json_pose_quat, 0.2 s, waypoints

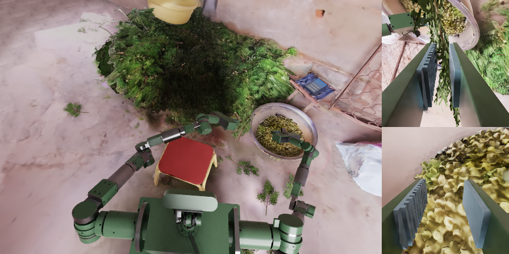R 707 -550 135, 70 32 -64, 25 -95 -20, 34. L 629 -244 339, 35 -76 -55, 72 59 -36, 12. Camera -128 -4 1405, 55 2 -84, 7 -100 2
{"right": {"position": [0.707, -0.550, 0.135], "rotation": [0.142, -0.902, -0.077, -0.401], "gripper": 0.034}, "left": {"position": [0.629, -0.244, 0.339], "rotation": [0.335, 0.301, 0.827, -0.338], "gripper": 0.012}}

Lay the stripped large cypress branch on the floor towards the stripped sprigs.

{"right": {"position": [0.594, -0.450, 0.217], "rotation": [0.246, -0.869, -0.057, -0.425], "gripper": 0.036}, "left": {"position": [0.628, -0.244, 0.338], "rotation": [0.336, 0.300, 0.826, -0.338], "gripper": 0.000}}
